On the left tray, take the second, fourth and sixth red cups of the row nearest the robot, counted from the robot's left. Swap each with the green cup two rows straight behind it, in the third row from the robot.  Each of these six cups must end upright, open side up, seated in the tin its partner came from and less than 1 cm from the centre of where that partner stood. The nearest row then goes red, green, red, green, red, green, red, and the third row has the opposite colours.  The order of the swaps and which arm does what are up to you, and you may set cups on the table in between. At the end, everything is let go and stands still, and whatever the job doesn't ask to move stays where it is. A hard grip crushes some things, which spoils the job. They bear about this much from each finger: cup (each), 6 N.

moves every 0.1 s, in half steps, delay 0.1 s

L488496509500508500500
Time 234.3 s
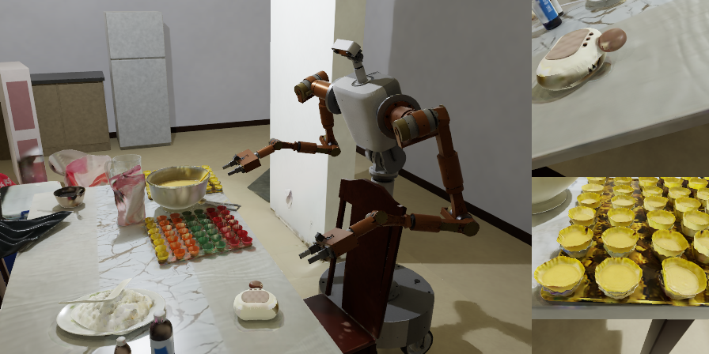C520 R452697805412536470467498594084e592685863 L530695587412534467478533592084e676685628

R499502504 L480494520501514498500
R499502504 L464486534501524496500
R499502504 L450480546502532494500
R501502504 L432476561504536489500
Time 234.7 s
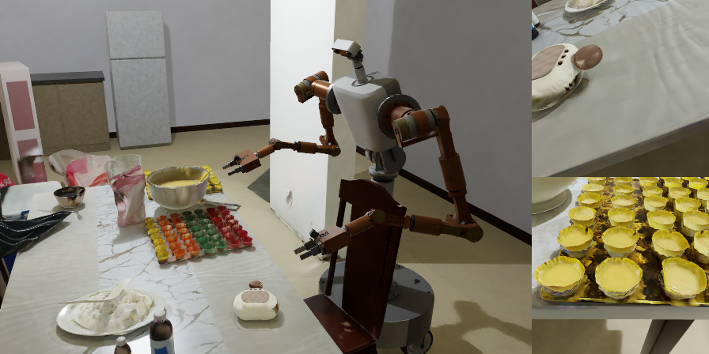C520 R452697805412536470467498594084e592685863 L524693592409536480491532594084e671684613

L421474574505540485500
L420480575504536482500e364472345
L422486576504530478500e347472382
L425490579502524475466
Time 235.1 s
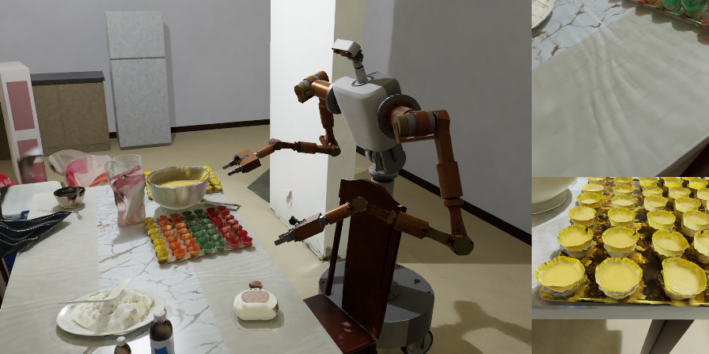C520 R452697805412536470467498594084e592685863 L507688608412548507522526594084e648680581

L430496583502518475466
L433496586501514473486
L438496590502510471500
L440496596500504470500
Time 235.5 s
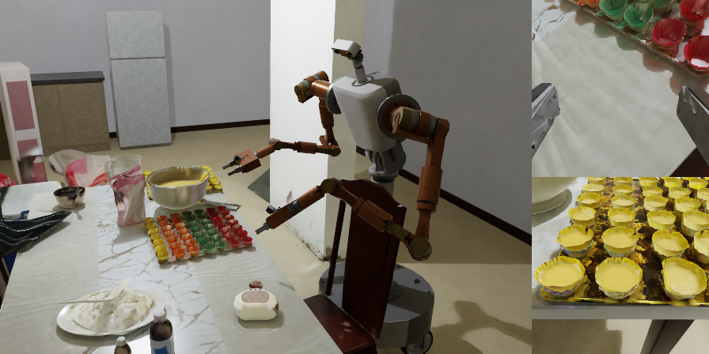C520 R452697805412536470467498594084e592685863 L493688627427565519539518590052e612677575

L445500599499500468500
L449502601501498467500
L454506598499494466500
L464506583497494471500e395480592
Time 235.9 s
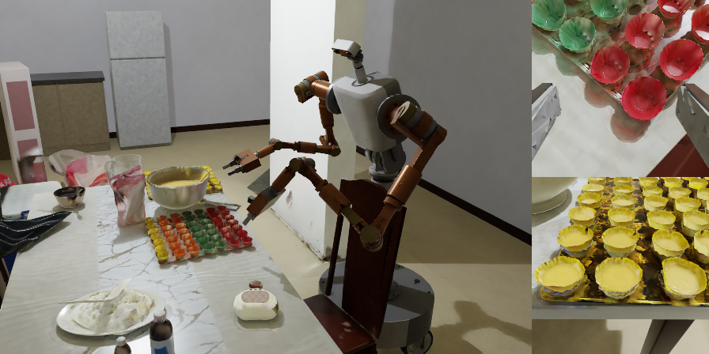C520 R452697805412536470467498594084e592685863 L483690648446582519542506591052e579674589

L471504568499494478500e424482581
L481506548499494485500
L487504531499496491500
L493514514
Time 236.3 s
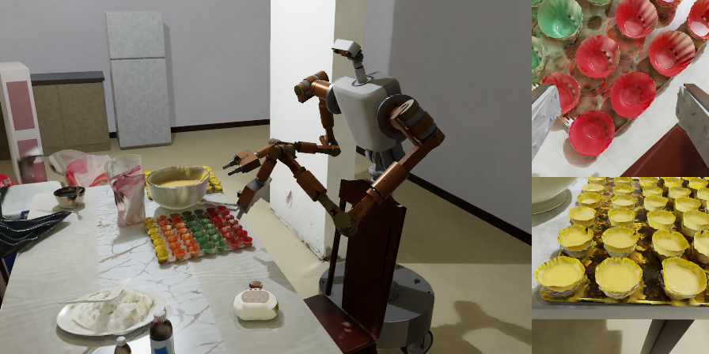C520 R452697805412536470467498594084e592685863 L477691660459590516539501592052e563671604

L499522502
L501520498
L500514500
L500508500
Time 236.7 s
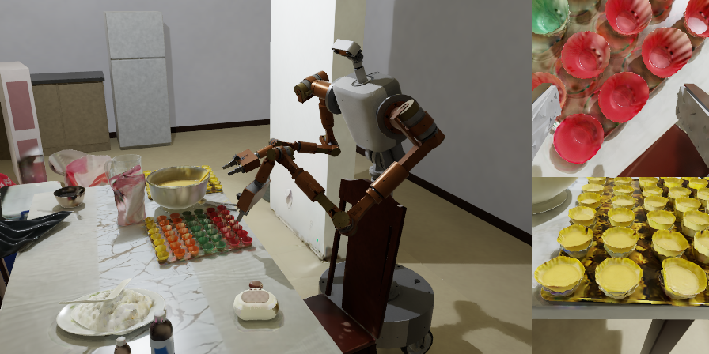C520 R452697805412536470467498594084e592685863 L477694662461590517538500592052e563671605

L500504500
hold
L501504498
hold
hold
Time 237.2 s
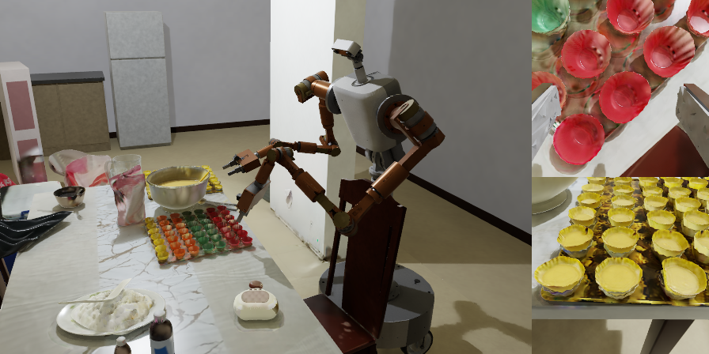C520 R452697805412536470467498594084e592685863 L477694662461590517538500592052e563671605

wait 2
L501520503
L501536504
L502542507
L502542507
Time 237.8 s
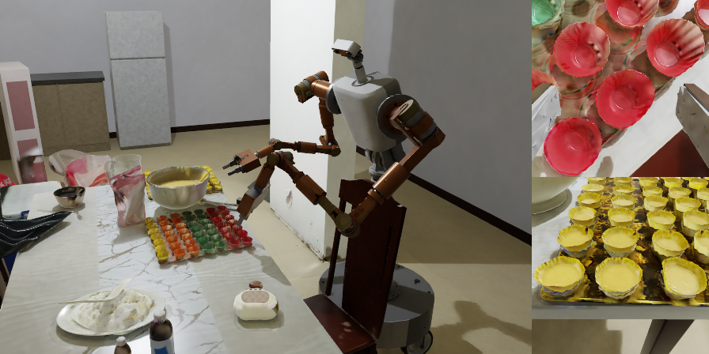C520 R452697805412536470467498594084e592685863 L477699662460590516538500593052e565673605

L501544504
L501544503
L502534501
L502526501
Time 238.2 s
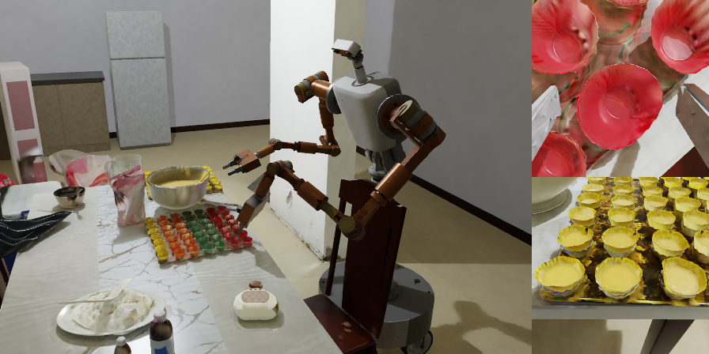C520 R452697805412536470467498594084e592685863 L477708663460590516538500593052e569675606

L500516500
L500508500
L500504500500500500487
L500500500500500500487
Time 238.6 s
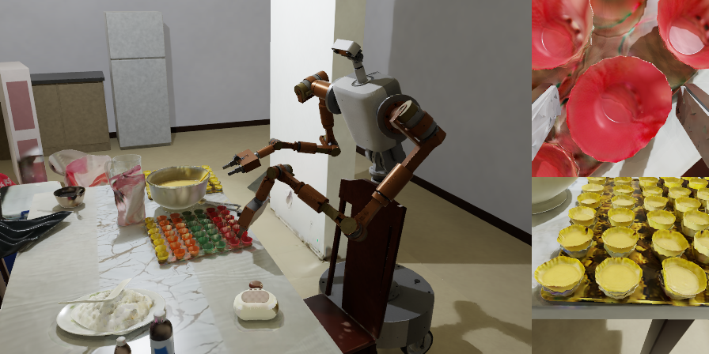C520 R452697805412536470467498594084e592685863 L477711663460590516537500593047e570676606

hold
hold
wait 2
L500486500
L500472500
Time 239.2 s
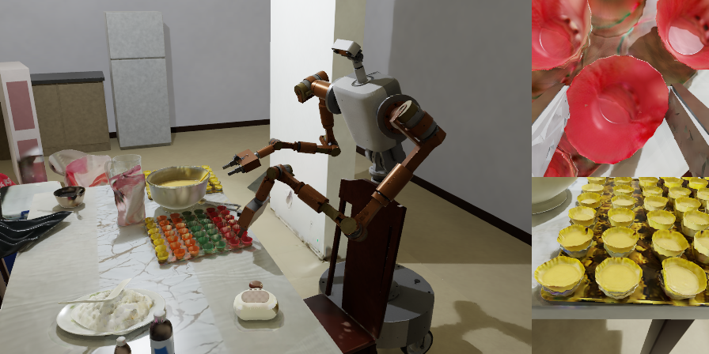C520 R452697805412536470467498594084e592685863 L477711663461590516538500593040e570676606

L500460500
L500452500
L498470499
L498492499
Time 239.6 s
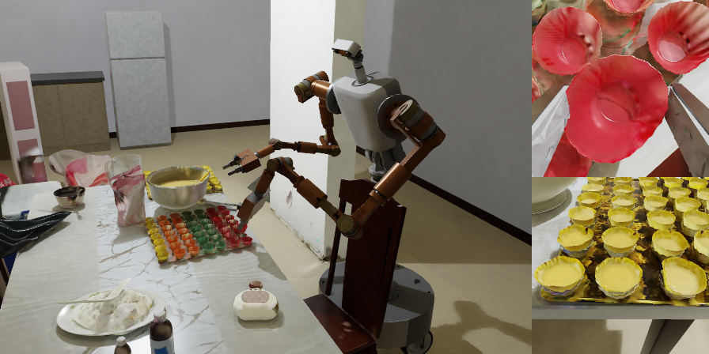C520 R452697805412536470467498594084e592685863 L477703663460590516538501592040e567674606

hold
hold
L505500480
L508500458
L514502431
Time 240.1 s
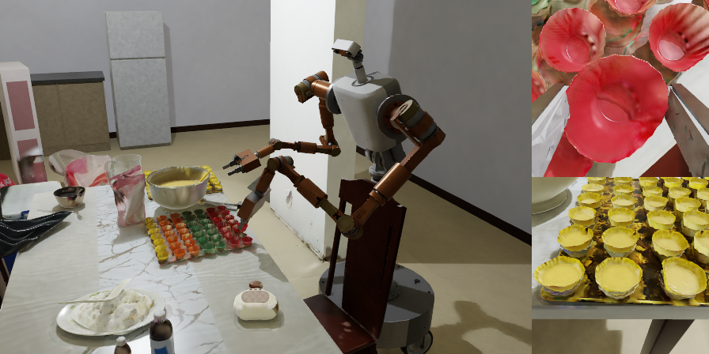C520 R452697805412536470467498594084e592685863 L478703661460590516538500593040e568674604

L519502411
L521502406
L521500406
L516514431
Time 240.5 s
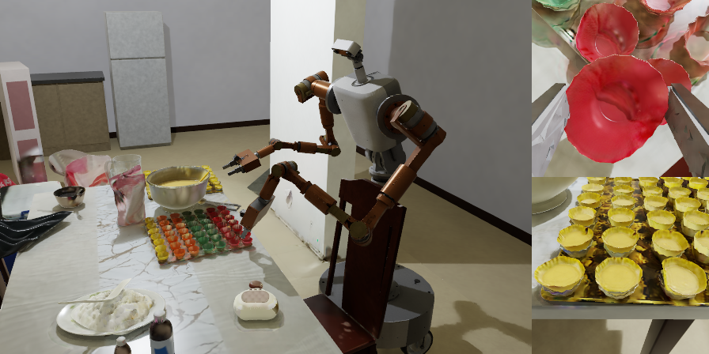C520 R452697805412536470467498594084e592685863 L482703642460590516538500593040e575674593

L512528455
L507534481
L502534494e516516510
L500530500e512514513
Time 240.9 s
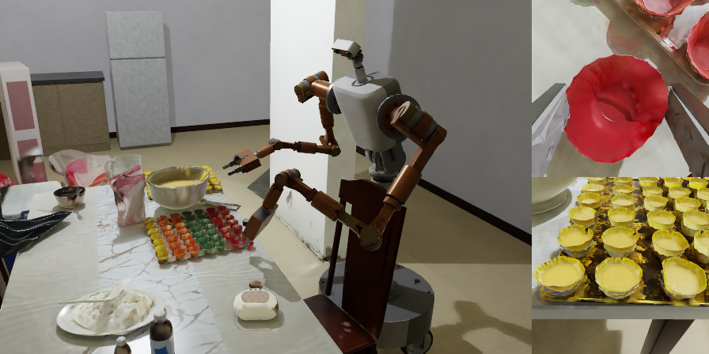C520 R452697805412536470467498594084e592685863 L484708634460590516538500593040e582675587

L501526503
L500516500
L500508500
L500504500500502500510
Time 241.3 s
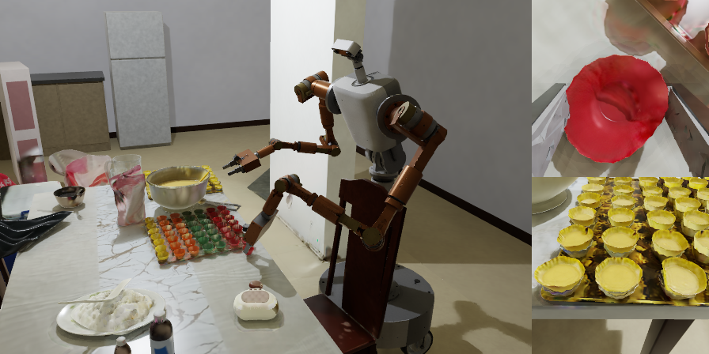C520 R452697805412536470467498594084e592685863 L484712634460590516537500593040e584677588

L500502500500502500511
hold
hold
hold
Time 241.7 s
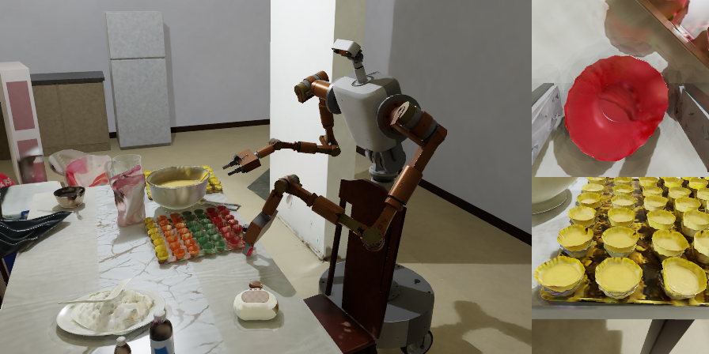C520 R452697805412536470467498594084e592685863 L483713634460590516538500592050e583677588

hold
L500474500
L500448500
L478446515
L456454529
L426464546
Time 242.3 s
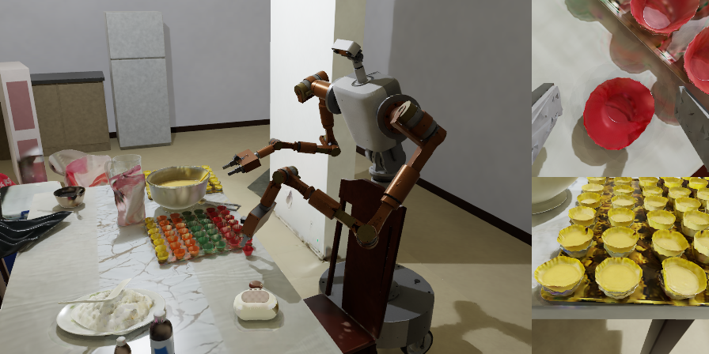C520 R452697805412536470467498594084e592685863 L480704635460590516538501592050e577674590

L406474562
L401484569
L402492567
L427498548
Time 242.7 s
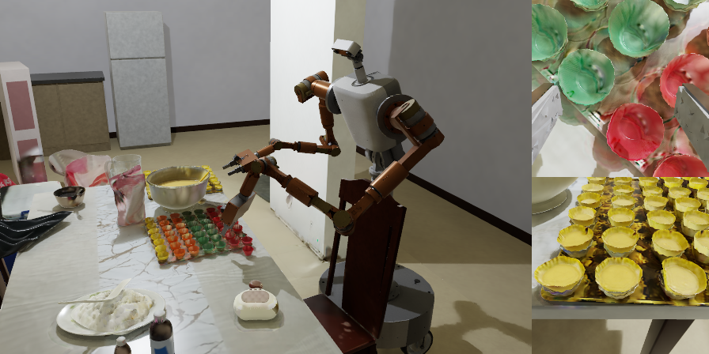C520 R452697805412536470467498594084e592685863 L461700648460590516538500593050e561667601

L452502532
L478514515
L496520505e503510516
L500516500e507510511
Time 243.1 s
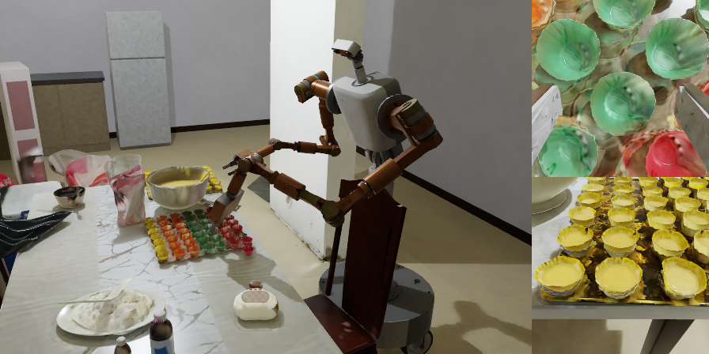C520 R452697805412536470467498594084e592685863 L453702654460590516538500592050e554663608

L502510501
L500504500
hold
hold
